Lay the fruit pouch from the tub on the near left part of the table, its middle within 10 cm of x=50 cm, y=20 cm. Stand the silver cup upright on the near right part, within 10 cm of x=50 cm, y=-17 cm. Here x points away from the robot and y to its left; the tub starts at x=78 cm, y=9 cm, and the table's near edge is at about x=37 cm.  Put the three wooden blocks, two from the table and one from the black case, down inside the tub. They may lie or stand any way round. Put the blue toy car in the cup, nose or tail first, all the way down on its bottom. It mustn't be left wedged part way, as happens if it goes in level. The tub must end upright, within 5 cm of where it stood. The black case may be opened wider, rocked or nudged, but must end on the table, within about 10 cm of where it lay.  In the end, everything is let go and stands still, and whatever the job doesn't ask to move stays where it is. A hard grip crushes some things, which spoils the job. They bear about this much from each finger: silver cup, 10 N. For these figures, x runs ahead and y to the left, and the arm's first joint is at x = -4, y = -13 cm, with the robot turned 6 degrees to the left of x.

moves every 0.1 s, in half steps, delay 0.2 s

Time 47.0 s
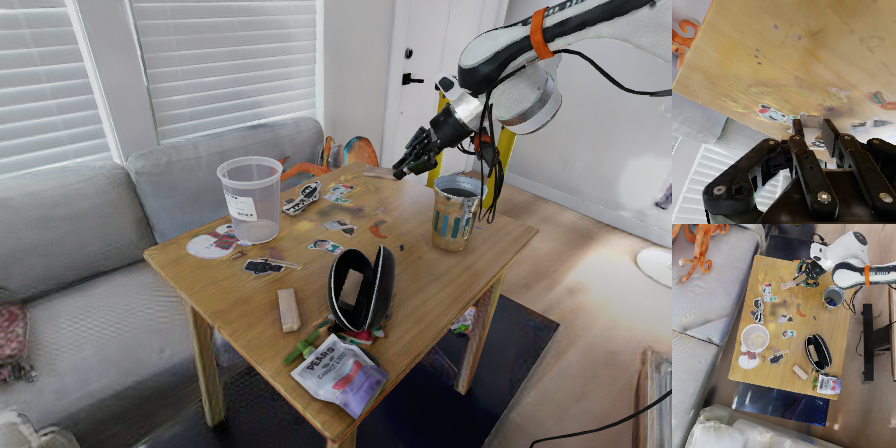C532 R531583444437576519499524403026e637502342

R405376472561436472490
R399394453567432468490
R393410438570428465490
R390422423571426461490
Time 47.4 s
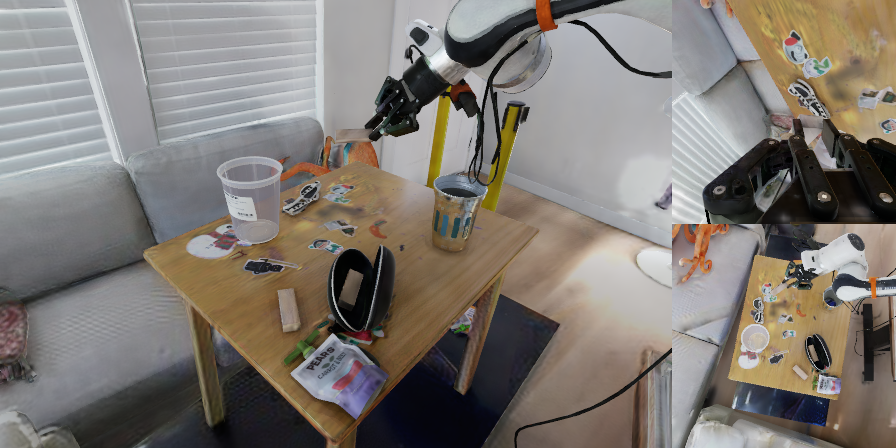C532 R514562440439575525532552421026e635501341

R388428413573424459490
R388436413574422454490
R389440419573422450490
R388464440571422443490
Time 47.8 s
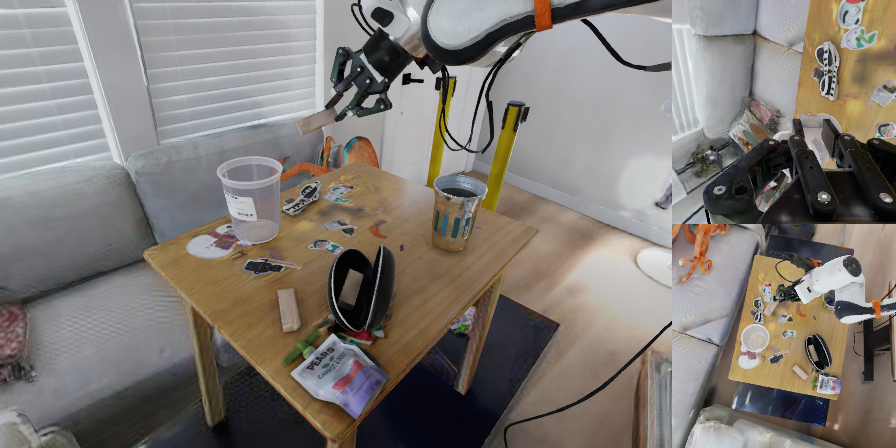C532 R495550425442575531567566466026e630503340

R386486458568422437490
R380522487562420430490
R377544510553422428490
R406540528536446444490
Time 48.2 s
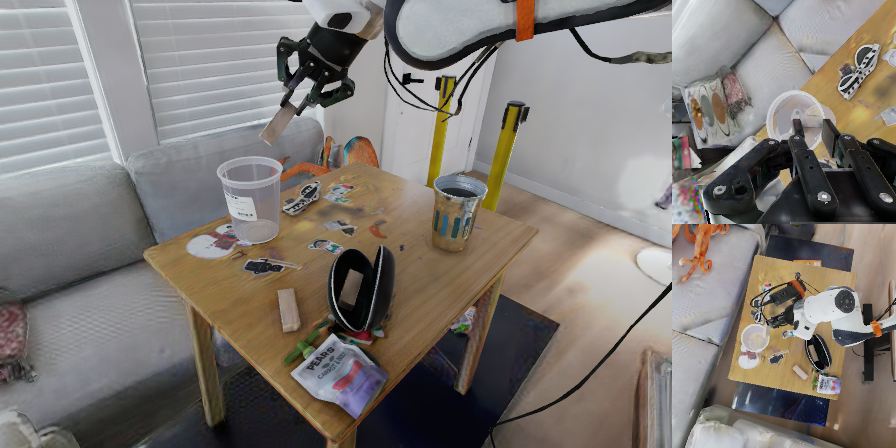C532 R478547412450579535587545522026e619509343

R422532536527460457490
R439518539523466464490
R464502533517478476490
R482494527511490485490
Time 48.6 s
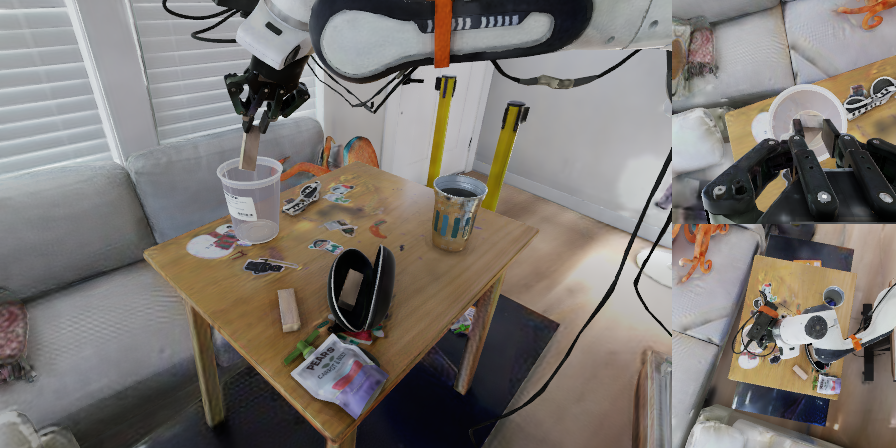C532 R464555411461585535583516553026e602522349

R498488525506500492490
R511482522505504495490
R517482519503506495490
R518484516503508495490
